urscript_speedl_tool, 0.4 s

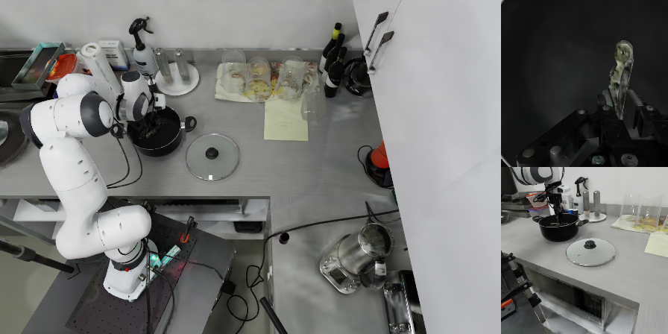R -429 1245 833, 0 100 0, -79 1 61, 19. Camera 1332, 0 89 45, 100 0 0

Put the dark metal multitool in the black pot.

speedl(in_tool([0.002, 0.001, 0.046, 0.00, 0.00, 0.00]), a=5)
rq_move(254)
